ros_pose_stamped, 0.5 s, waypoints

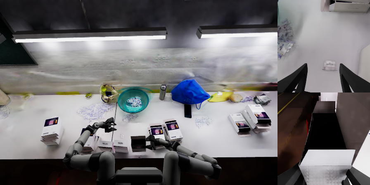R 303 -28 193, -1 96 -28, 100 1 -1, 47. L 466 226 165, 13 -77 -63, -98 -19 3, 48. Camera -90 -18 1289, 65 2 -76, 0 -100 -3
right_pose: {position: {x: 0.3028, y: -0.0283, z: 0.1927}, orientation: {x: -0.564, y: -0.566, z: -0.421, w: 0.430}}
right_gripper: {position: 0.0466}
left_pose: {position: {x: 0.4656, y: 0.2261, z: 0.1652}, orientation: {x: 0.700, y: -0.568, z: 0.326, w: 0.284}}
left_gripper: {position: 0.0475}

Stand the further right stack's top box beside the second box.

right_pose: {position: {x: 0.3091, y: 0.0005, z: 0.1259}, orientation: {x: -0.564, y: -0.558, z: -0.429, w: 0.431}}
right_gripper: {position: 0.0383}
left_pose: {position: {x: 0.5107, y: 0.3163, z: 0.0734}, orientation: {x: 0.826, y: -0.563, z: 0.033, w: 0.023}}
left_gripper: {position: 0.0483}
